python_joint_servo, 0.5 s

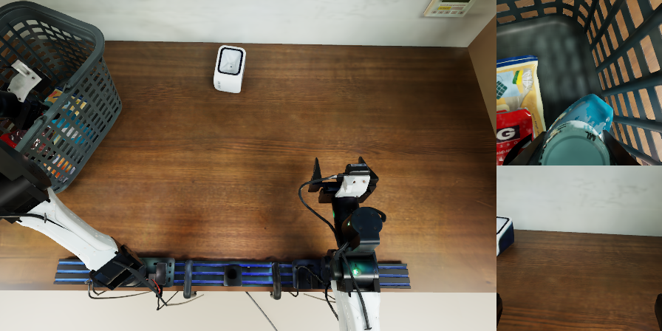R joints 1 0 2 -7 0 0, 243 -243 182, 100 1 -9, 2 -100 4, 96. L joints 41 120 113 -79 31 78, 369 462 179, 39 -35 -85, -61 -79 4, 34. Camera -29 -26 843, 37 -1 -93, 1 -100 1
right.servo_j([0.016, -0.001, 0.027, -0.117, 0.007, -0.003])
right.gripper.move(0.096)
left.servo_j([0.714, 2.086, 1.976, -1.375, 0.547, 1.357])
left.gripper.move(0.034)

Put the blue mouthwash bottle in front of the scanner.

left.servo_j([0.803, 2.032, 2.047, -1.321, 0.888, 1.223])
left.gripper.move(0.000)
